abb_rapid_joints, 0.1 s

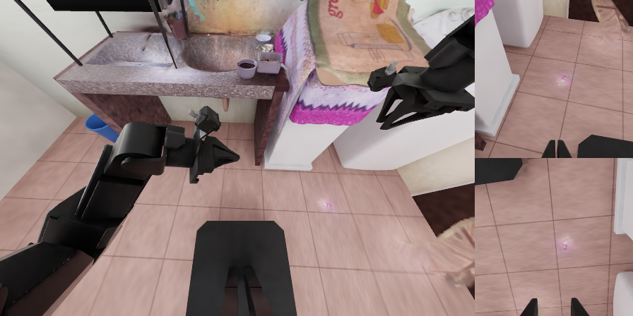R joints -103 70 101 -112 -94 41 89, 437 -310 180, 1 1 -100, 99 -13 0, 20. L joints 17 -30 -25 133 63 -24 -69, 367 32 139, 16 -87 -47, -99 -17 -1, 1. Torso joints 60. Base. Camera 217 26 398, 50 0 -87, 0 -100 0
T_ROB_R: MoveAbsJ [-103.2,69.9,100.8,-111.9,-94.3,40.8,89.2], vmax, fine, tool0;
T_ROB_R: g_MoveTo 19.6;
T_ROB_L: MoveAbsJ [16.7,-30.0,-25.1,133.4,63.2,-23.7,-69.2], vmax, fine, tool0;
T_ROB_L: g_MoveTo 1.2;
Set_torso [60.0];
Set_base [0.0,0.0,0.0];

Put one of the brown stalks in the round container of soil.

T_ROB_R: g_MoveTo 20.1;
T_ROB_L: g_MoveTo 1.4;
Set_base [9.7,-0.4,0.3];
